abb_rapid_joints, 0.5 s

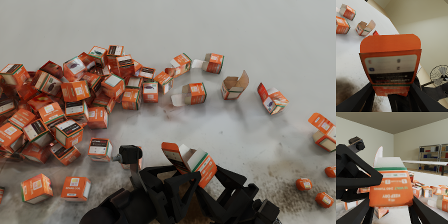R joints -15 14 34 -83 -20 14 -17, 472 1 174, 68 68 26, 71 -71 0, 47. L joints 14 -9 -14 94 64 -10 -47, 471 33 188, 55 -81 -18, -50 -50 71, 47. Camera 361 88 579, 53 -5 -84, -4 -100 4
T_ROB_R: MoveAbsJ [-15.1,14.2,34.2,-83.1,-19.6,14.2,-16.6], vmax, fine, tool0;
T_ROB_R: g_MoveTo 47.1;
T_ROB_L: MoveAbsJ [13.5,-8.6,-13.7,93.6,63.6,-9.6,-47.2], vmax, fine, tool0;
T_ROB_L: g_MoveTo 46.9;

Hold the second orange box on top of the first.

T_ROB_R: MoveAbsJ [-14.7,14.7,34.1,-83.4,-19.6,14.3,-16.8], vmax, fine, tool0;
T_ROB_R: g_MoveTo 60.9;
T_ROB_L: g_MoveTo 40.5;
